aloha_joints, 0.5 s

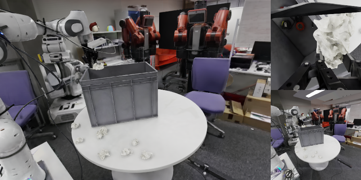R joints 7 -5 5 -97 3 102 -93, 561 132 526, 16 7 -98, -95 -24 -17, 40. Camera 63 -768 745, 64 65 -40, 69 -72 -7
[0.117, -0.081, 0.094, -1.688, 0.052, 1.779, -1.626, 0.46]

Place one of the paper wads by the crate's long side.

[0.162, 0.120, 0.141, -1.508, 0.042, 1.768, -1.717, 0.00]
